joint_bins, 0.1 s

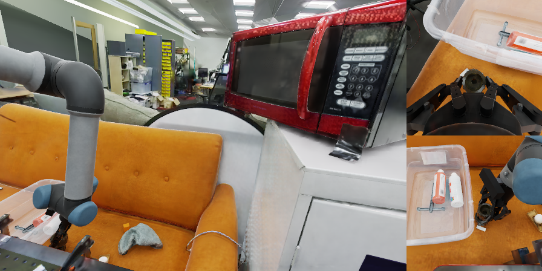R joints -198 18 84 -172 -71 -133, 384 101 68, -22 41 -89, 93 37 -5, 58. Camera -121 -559 788, 93 17 -34, 21 -98 8

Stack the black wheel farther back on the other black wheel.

128 128 128 128 128 128 54
